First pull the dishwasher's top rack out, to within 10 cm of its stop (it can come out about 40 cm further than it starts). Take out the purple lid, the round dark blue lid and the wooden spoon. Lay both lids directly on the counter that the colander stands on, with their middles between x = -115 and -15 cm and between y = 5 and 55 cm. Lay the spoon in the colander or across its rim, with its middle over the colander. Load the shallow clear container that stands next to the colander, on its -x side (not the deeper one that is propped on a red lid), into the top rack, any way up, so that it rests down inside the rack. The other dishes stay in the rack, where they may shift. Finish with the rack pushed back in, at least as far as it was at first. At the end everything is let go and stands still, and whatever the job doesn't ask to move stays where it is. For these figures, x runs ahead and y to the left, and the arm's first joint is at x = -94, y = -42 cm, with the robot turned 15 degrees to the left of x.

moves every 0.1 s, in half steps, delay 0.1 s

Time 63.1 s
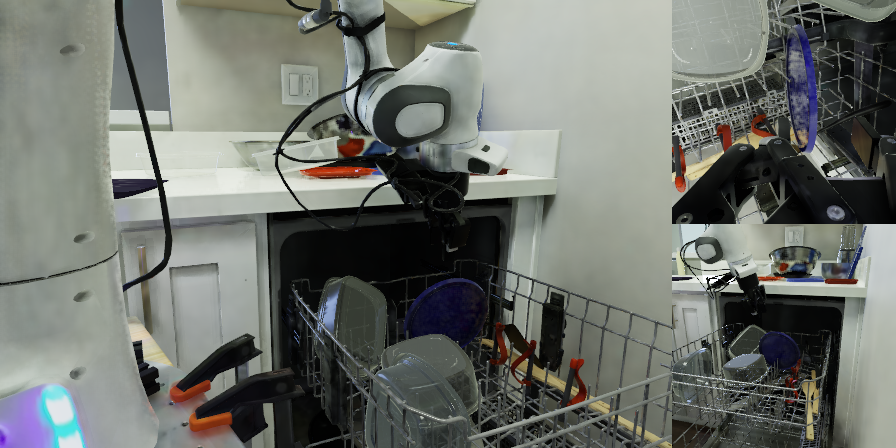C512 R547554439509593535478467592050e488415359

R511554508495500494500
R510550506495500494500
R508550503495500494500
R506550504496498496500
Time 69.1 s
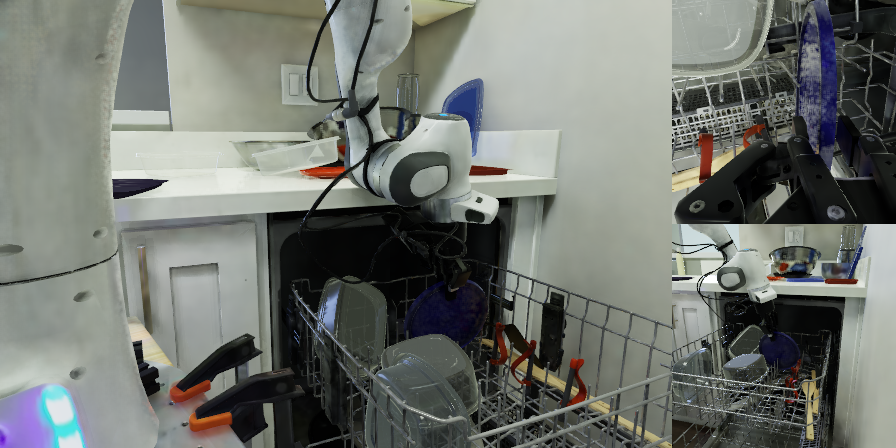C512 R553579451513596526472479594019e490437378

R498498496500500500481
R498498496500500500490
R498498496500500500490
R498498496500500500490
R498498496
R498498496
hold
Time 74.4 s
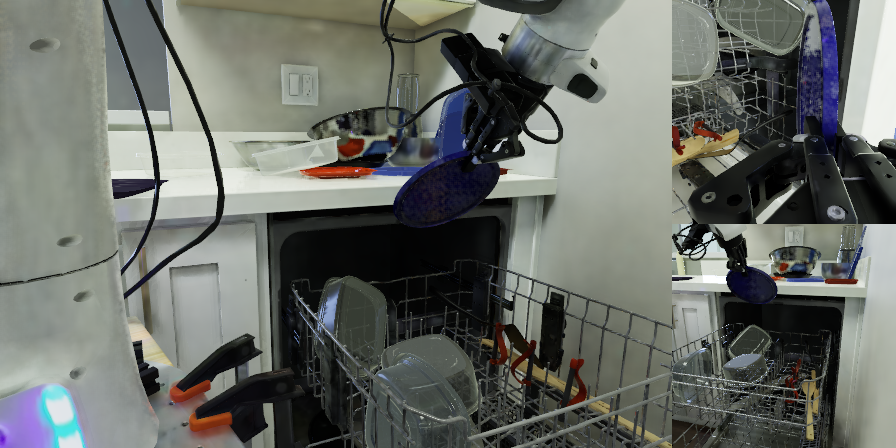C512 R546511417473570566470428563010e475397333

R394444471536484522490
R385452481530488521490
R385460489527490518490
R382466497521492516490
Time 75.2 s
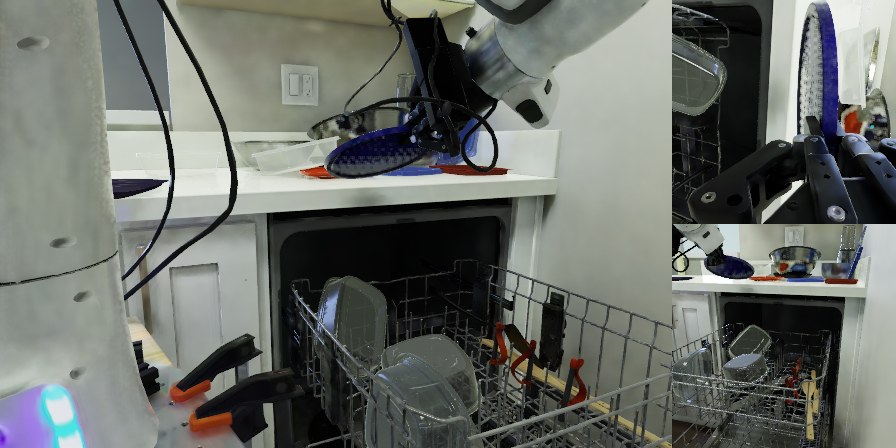C512 R520502417455543578478410537010e469395328

R399482508513498509490
R389482511514498511490
R408486504511498508490
R405488507509498509490
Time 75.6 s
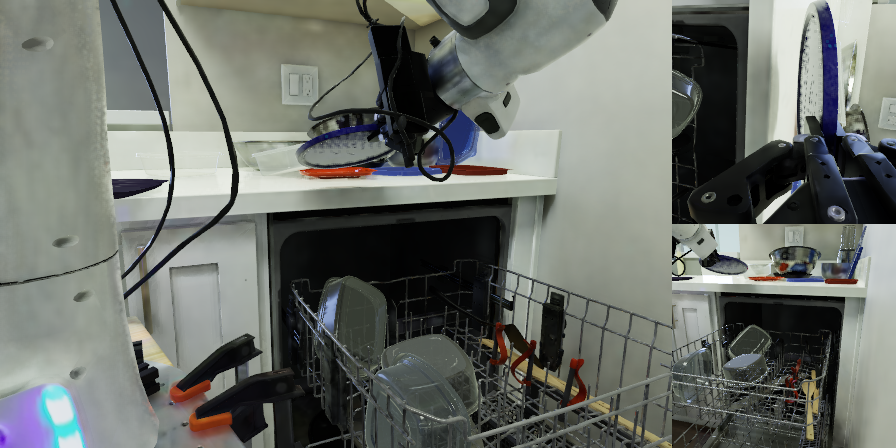C512 R509501420452535581481406530010e465394327

R403490513511498508490
R394492520512496510490
R411494514508496507490
R413500519505498506490
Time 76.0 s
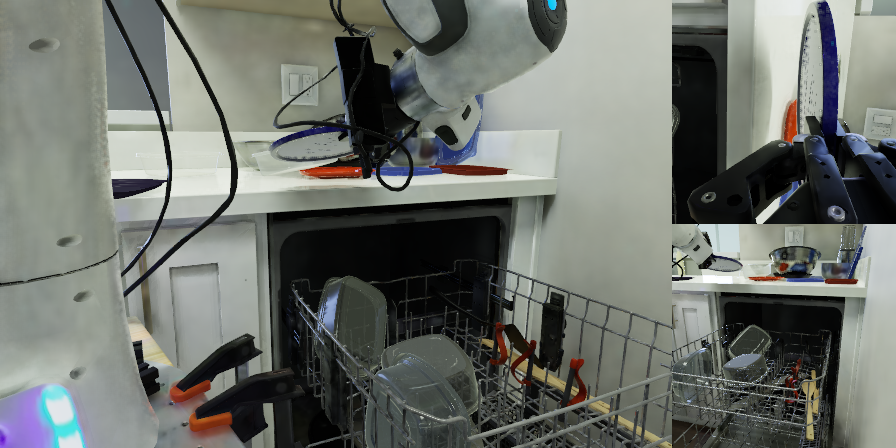C512 R498501424450529582484404524010e463393328

R414504525505500506490
R407510533505500506490
R424512522
R426520526502498504490
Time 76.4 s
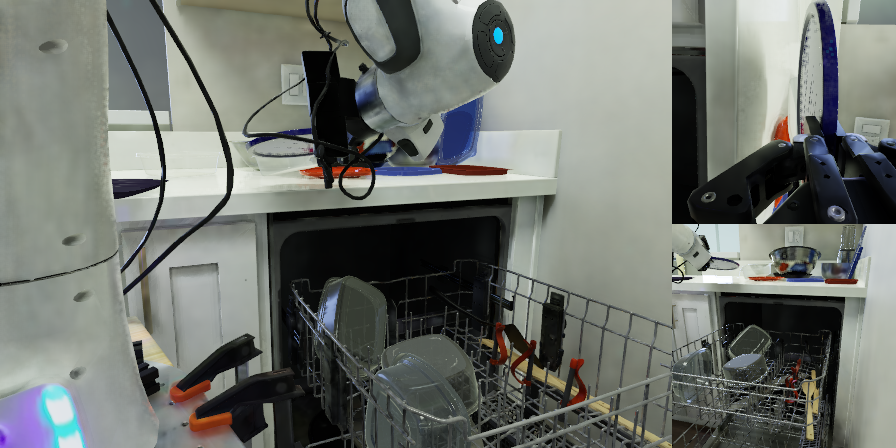C512 R487502430449523583487403519010e462393329

R428528531
R427534537502500504490
R426544539
R433548540
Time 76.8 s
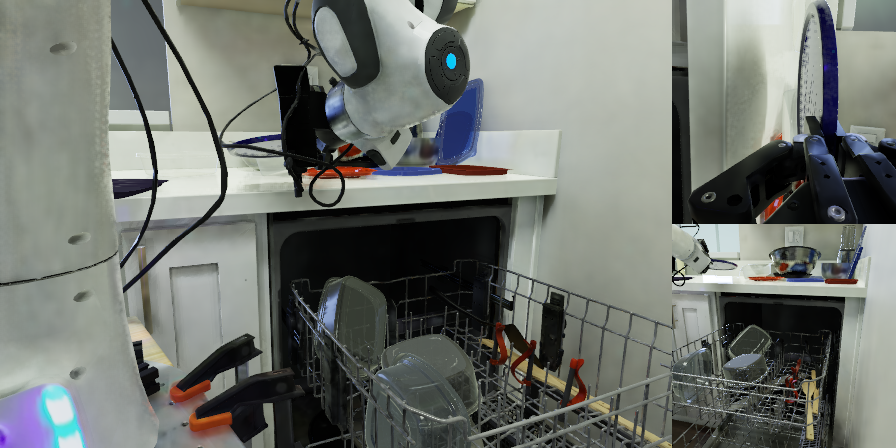C512 R480504435449521584488402517010e462394332

R443554538
R452556538497498504490
R462556539
R466556539
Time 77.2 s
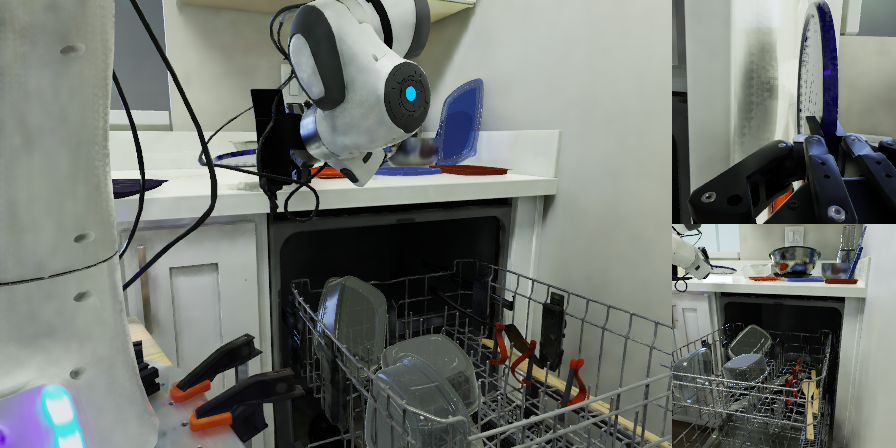C512 R472510441449519584489402516010e464395337

R476546528489498496514
R484532517480498492509
R489520505470498486515
R492512497463500480507
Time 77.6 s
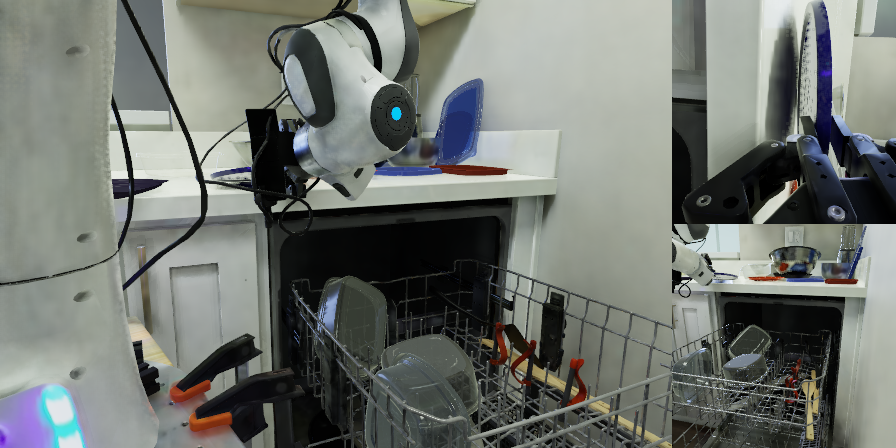C512 R470517446450525583485403521019e467397342

R492504488458500479511
R491496478455498478506
R498492461462498481509
R508490449468498485505
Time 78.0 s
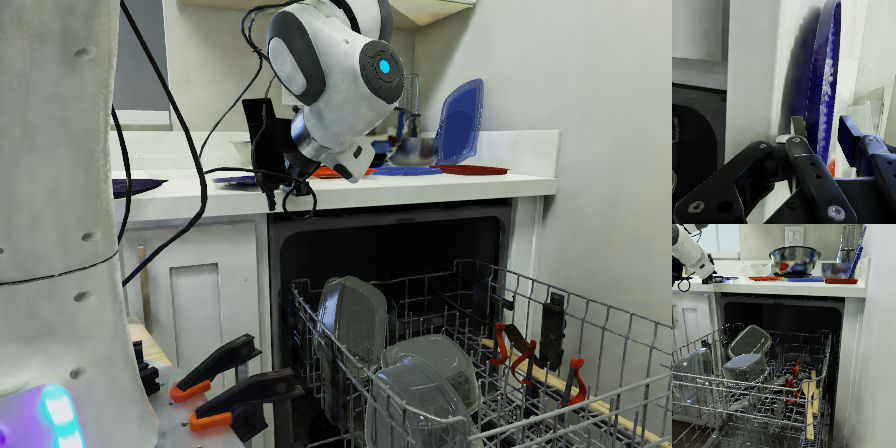C512 R471519446454545577475411538031e461395338

R520488432474498488509
R522490424478498491506
R519490430482500496500
R525470420485500496509
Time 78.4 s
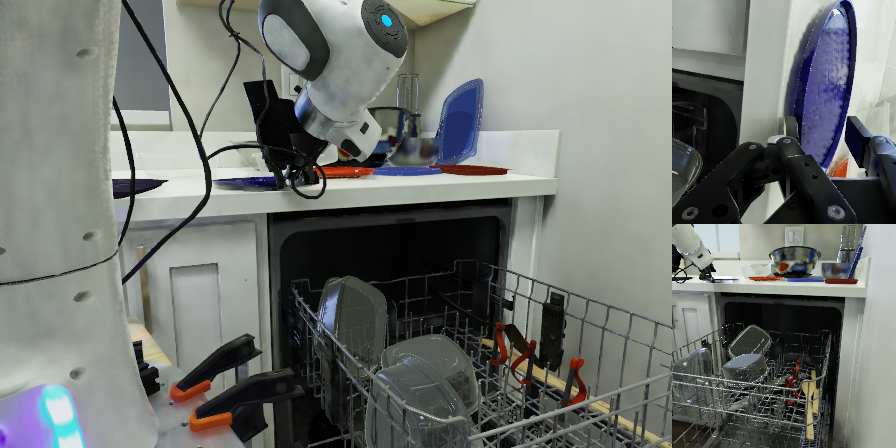C512 R475518440457554572470416545041e456393333

R529454410482500496509
R520458423485500496506
R504464442490500498500
R488478459494500501500
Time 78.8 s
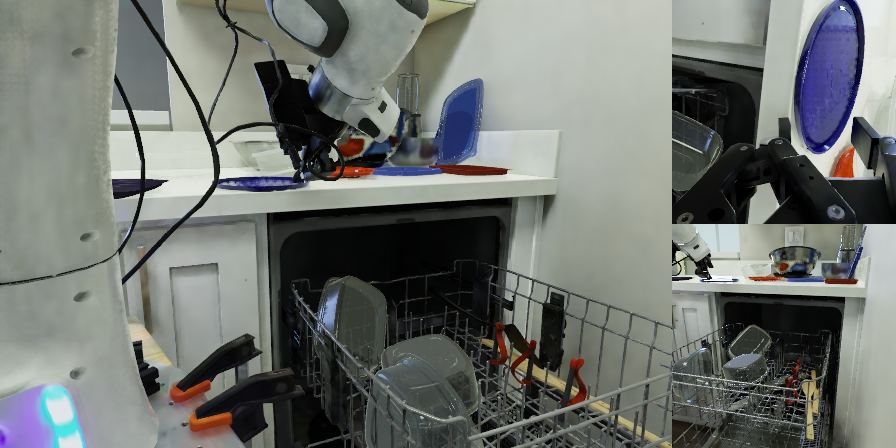C512 R480514434459559570467419549050e452392327

R483492466493498504500
R483498471494498505500
R485500474494498505500
R489498479496498504500
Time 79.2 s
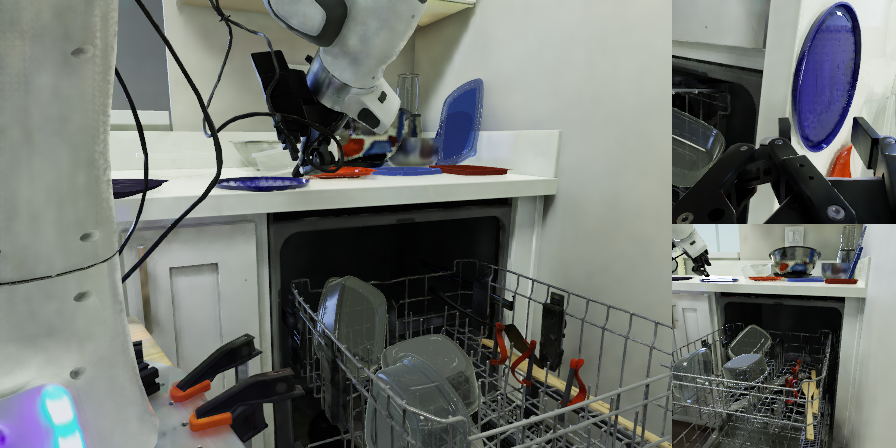C512 R479513431458560569468420550050e449391324

R493494486
R496494493
R497496499
hold
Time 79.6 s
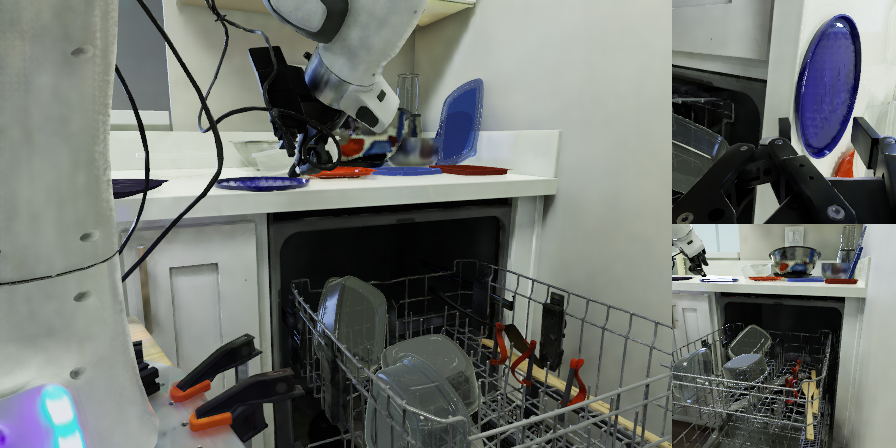C512 R478512429458560568468420551050e448391322

hold
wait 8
R504502503
R504502503
R530506489494502496484
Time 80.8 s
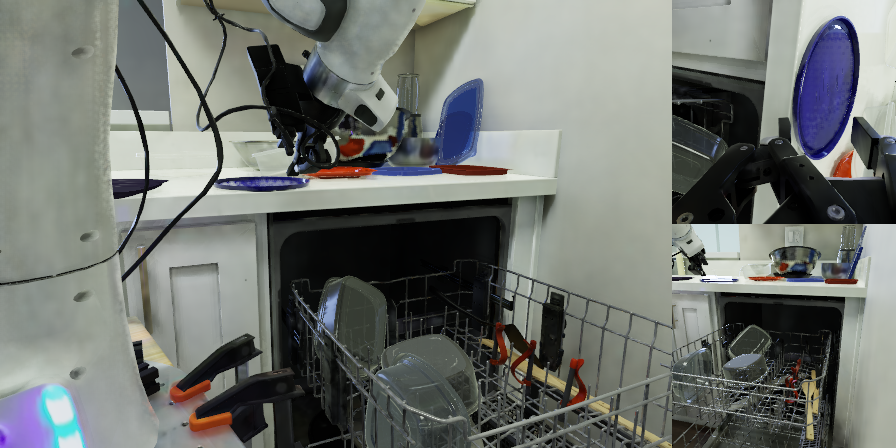C512 R478512429457560568468420551050e447391322

R557508476487502493484
R556508478489502492488
R571508476487502491500
R579510470486502489500
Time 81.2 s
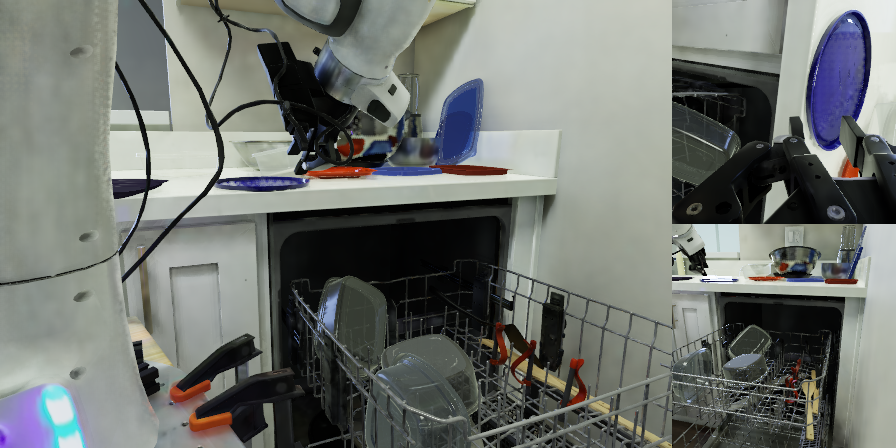C512 R484513425459564565466423554033e448391322

R591512463480502487500
R576510473486502489500
R579510474486504489500
R581514470484504490500
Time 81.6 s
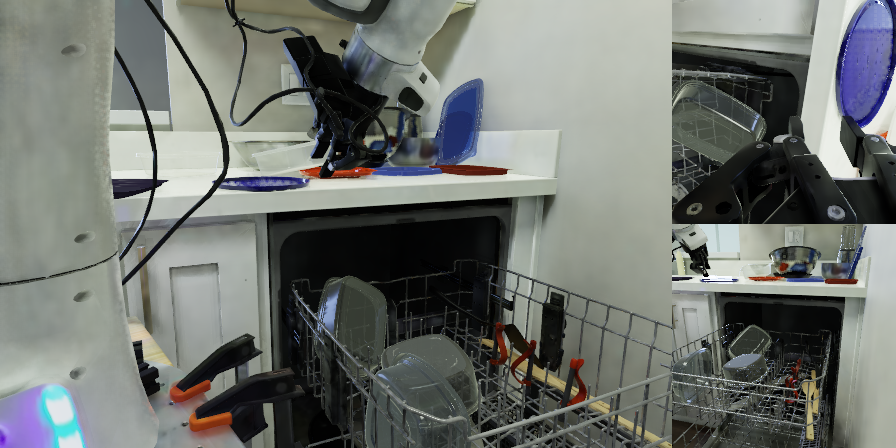C512 R493514421462570560462429559033e450391322

R594516464481504489500
R576512473487504491500
R581514475487506491500
R584518476485508492500
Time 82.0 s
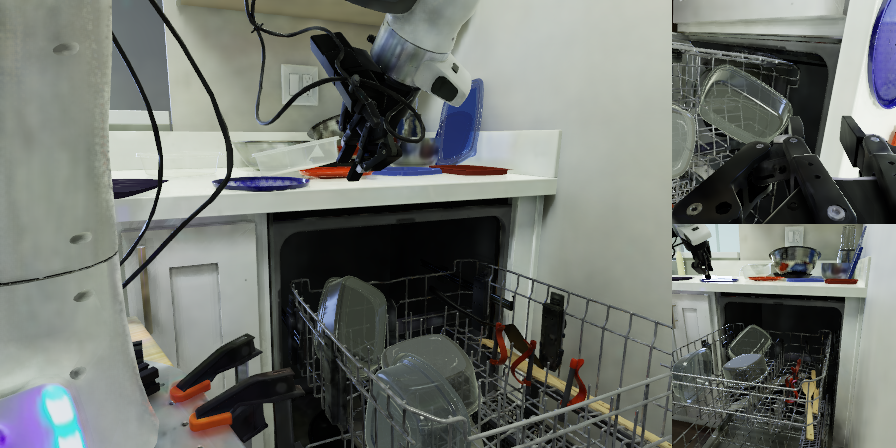C512 R505515415466576555460435565033e453392323

R595520470482510491500
R577516479486510494500
R582520481486514494500
R587524481486518494500
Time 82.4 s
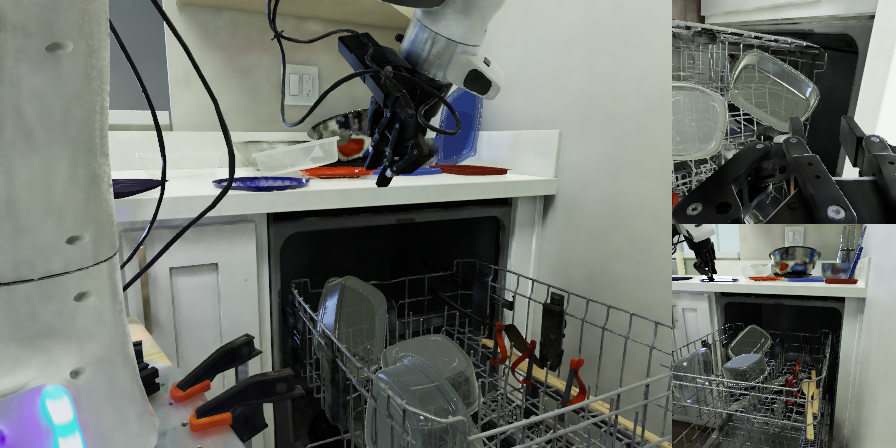C512 R516517411471581550461442571033e457392325

R597528478485522492500
R577524484488518495500
R580526485489522496500
R587530486487528497500
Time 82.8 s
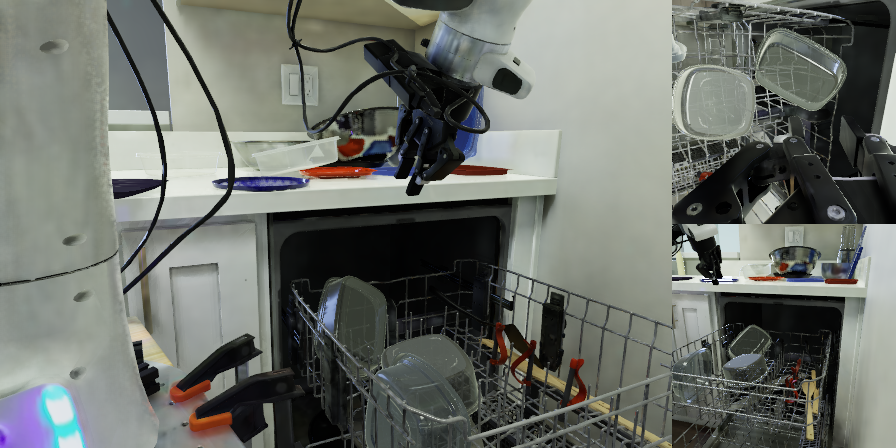C512 R526521408477585548467447578033e461393328

R591532486487530497500
R597538487487536497500
R600542490488540499500
R581536493490534498500
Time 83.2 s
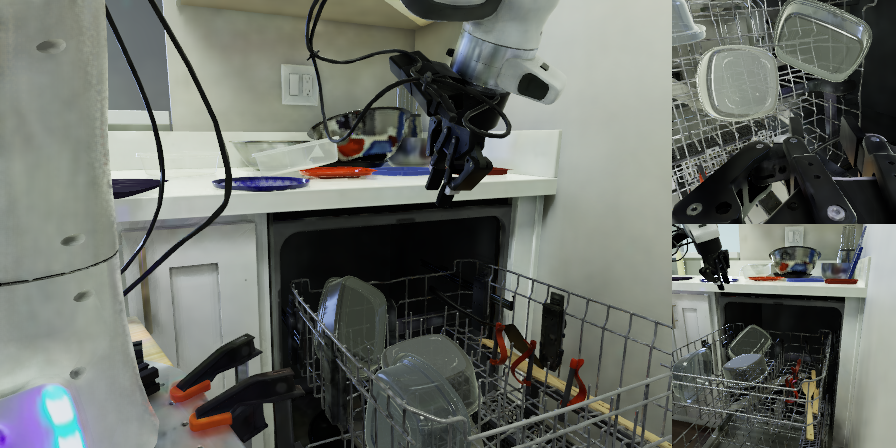C512 R539525406486588546481452586033e467395331

R583538496491536500500
R588540496493542499500
R569530499496532500500
R573534499496536500500
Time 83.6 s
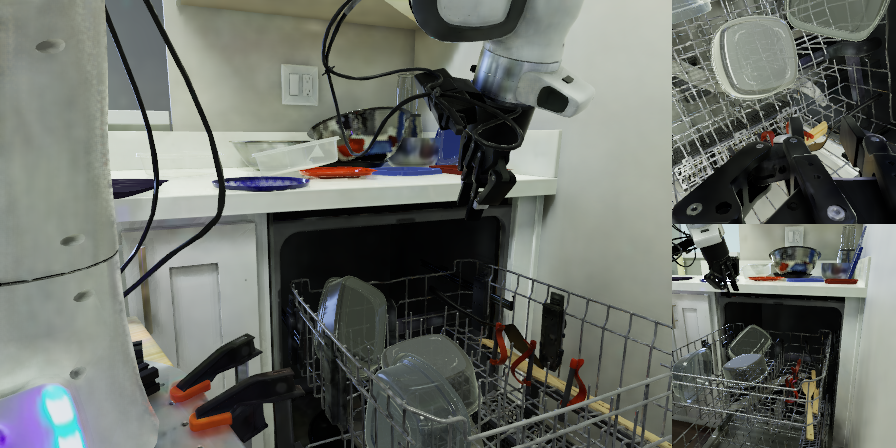C512 R549530404494590544496456590033e473397335

R580536500496542500500
R592542501496550500500
R599546502494554501500
R600550503494556501500
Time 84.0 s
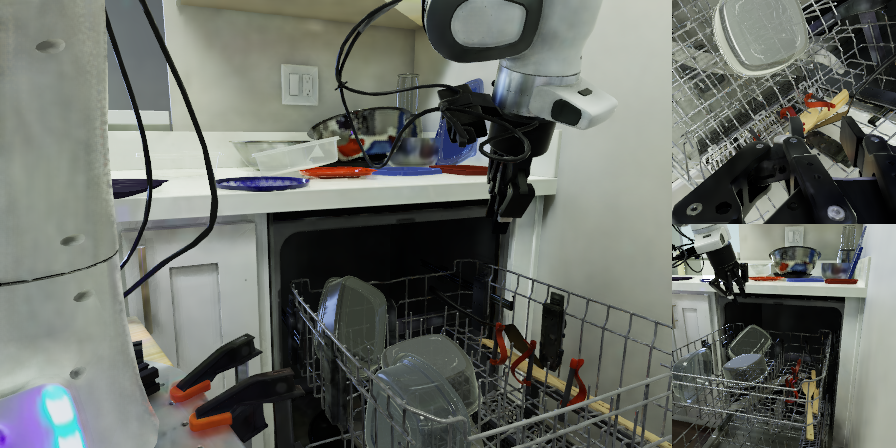C512 R558534403501591541513459590033e478400338

R600552503494556501500
R600552503494554501500
R600552503493554499500
R602552503493554499500
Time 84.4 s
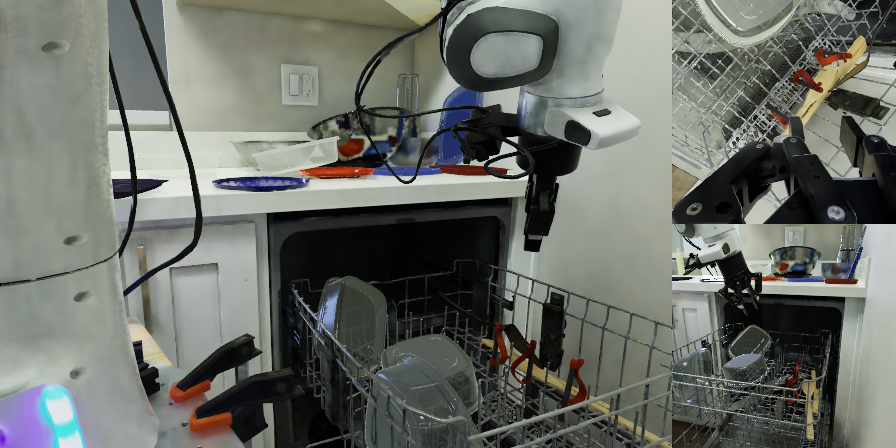C512 R573542403512593536541463583033e487407345

R602552503491554500500
R601554501491554500500
R604554502491554500500
R575542503495538498500
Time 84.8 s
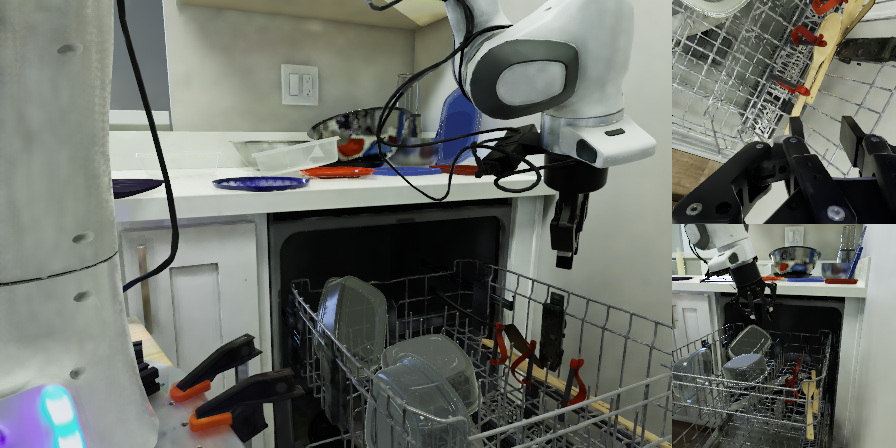C512 R585547402519594528560466573033e492413352

R573548503494534496500
R573554503495536498500
R570552501495534498500
R565566505495528498500
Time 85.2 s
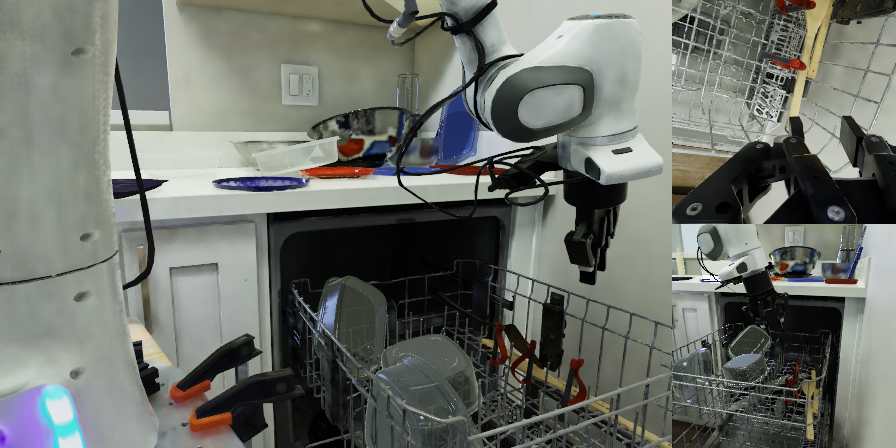C512 R596554402524595521574468560033e496422360

R560580508495524498500
R558590509497522499500
R547574508497516499500
R538576510499510498500
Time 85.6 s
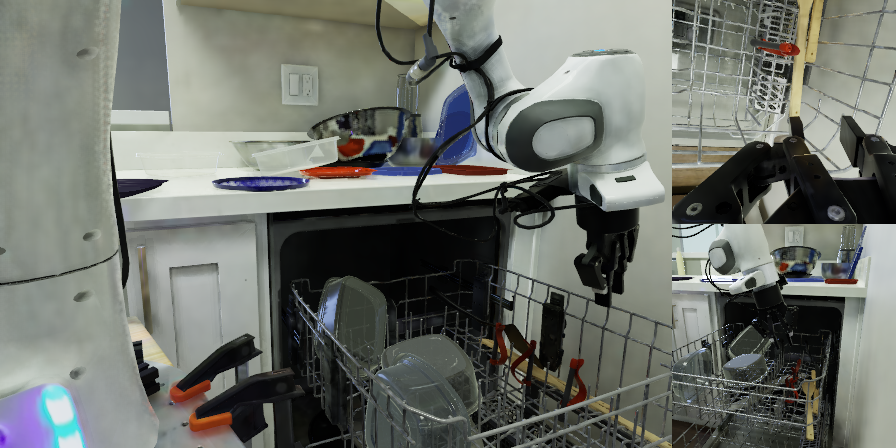C512 R603565402526595516580470552033e500432365

R532574511499506498500
R528570511
R527566509
R524556508504506498500
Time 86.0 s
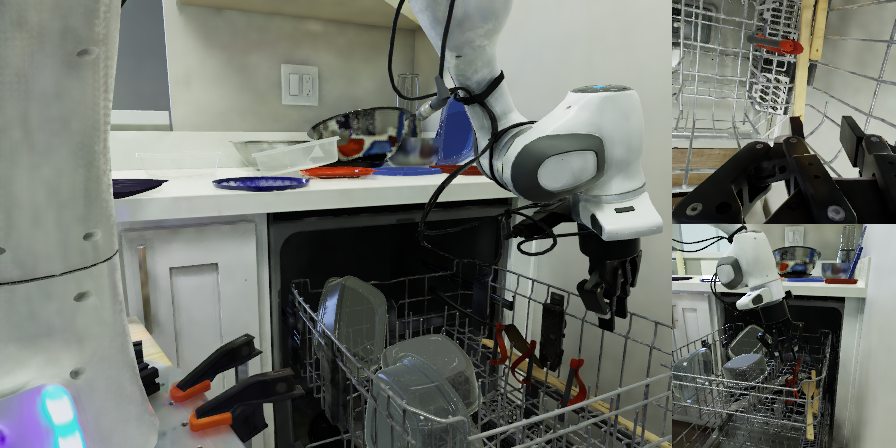C512 R605573403526596514580471552033e503440368

R521546507504506498500
R518538509506504499500
R515532508506504499500
R513528507506504499500
